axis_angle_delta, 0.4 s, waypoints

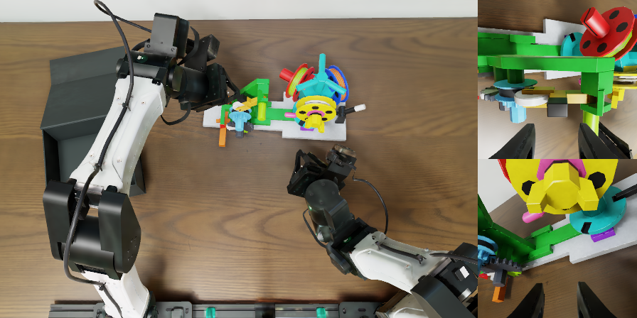R 327 -87 113, 90 16 -40, -8 -84 -53, 22. L 425 69 203, 23 -62 -75, -7 -78 63, 28. Camera 42 40 915, 33 2 -94, 0 -100 -2

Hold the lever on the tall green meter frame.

right position: 1.9 2.4 1.9; rotation: 0.86 -0.19 -0.48 33.2; gripper: 2.3
left position: 0.0 -0.1 -0.2; rotation: -0.10 0.94 -0.32 0.4; gripper: 2.8
